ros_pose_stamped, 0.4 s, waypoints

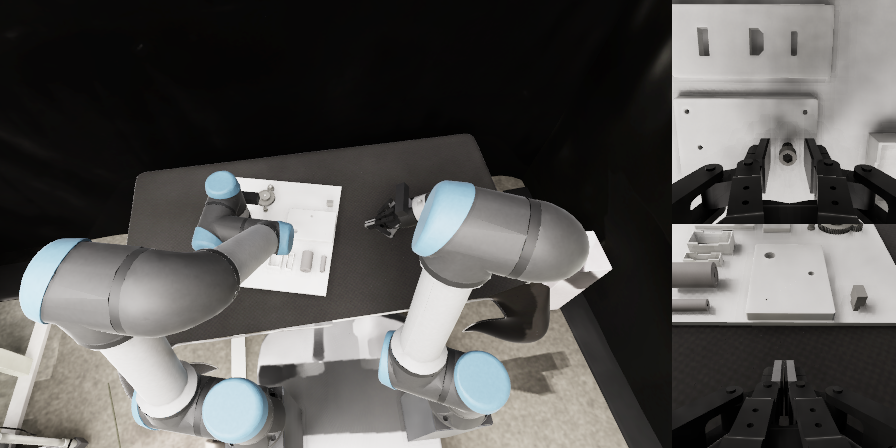R 479 -103 70, 18 77 -62, 98 -22 0, 1. L 471 267 44, 0 0 -100, -22 -98 0, 25. Camera -118 43 1085, 51 -3 -86, -10 -99 -2
right_pose: {position: {x: 0.4787, y: -0.1029, z: 0.0701}, orientation: {x: -0.702, y: -0.562, z: -0.343, w: 0.271}}
right_gripper: {position: 0.0012}
left_pose: {position: {x: 0.4708, y: 0.2665, z: 0.0441}, orientation: {x: 0.994, y: -0.111, z: -0.001, w: 0.001}}
left_gripper: {position: 0.0249}

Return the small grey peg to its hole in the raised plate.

right_pose: {position: {x: 0.4787, y: -0.1031, z: 0.0703}, orientation: {x: -0.702, y: -0.562, z: -0.343, w: 0.271}}
right_gripper: {position: 0.0000}
left_pose: {position: {x: 0.4708, y: 0.2665, z: 0.0441}, orientation: {x: 0.994, y: -0.112, z: -0.001, w: 0.001}}
left_gripper: {position: 0.0000}
